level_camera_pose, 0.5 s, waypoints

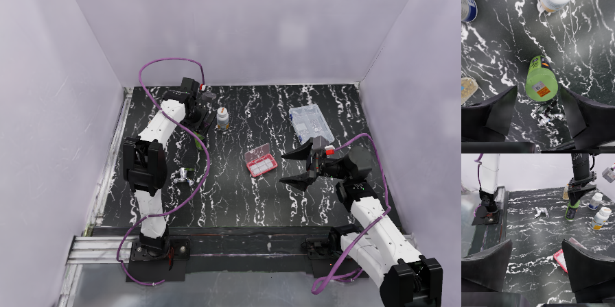R 154 708 358, -99 1 17, 17 1 99, 79. L -142 839 590, 20 92 34, 86 0 -51, 68. Camera 952, -1 87 50, 100 2 0
R538677339401501517517501599079 L465710398520592534586500449068

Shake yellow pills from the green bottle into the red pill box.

R538677339401501517517501599080 L465711398520592534586500450014
